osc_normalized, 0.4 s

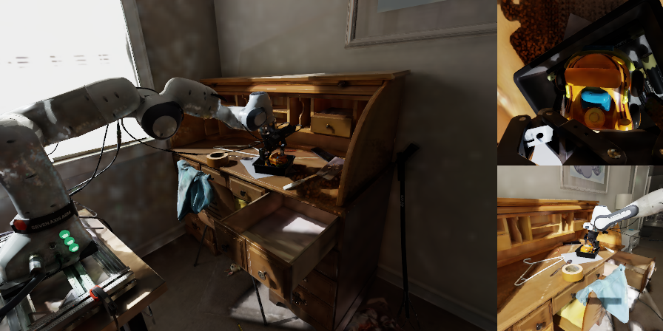R 854 -157 233, 28 -4 -96, -92 26 -28, 85. Camera -58 -791 666, 69 62 -38, 64 -76 -7

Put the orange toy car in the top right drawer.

[0.001, -0.003, -0.002, -0.006, 0.000, -0.004, 0.25]
